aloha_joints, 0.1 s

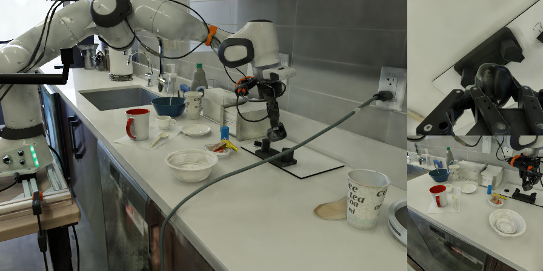R joints -7 58 -41 -65 37 123 -7, 691 -431 98, 15 -14 -98, 63 78 -1, 45. Camera -41 -1238 451, 47 82 -33, 87 -50 0
[-0.121, 1.006, -0.707, -1.140, 0.652, 2.150, -0.125, 0.51]

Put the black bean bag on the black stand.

[-0.146, 1.064, -0.681, -1.113, 0.677, 2.190, -0.118, 0.06]
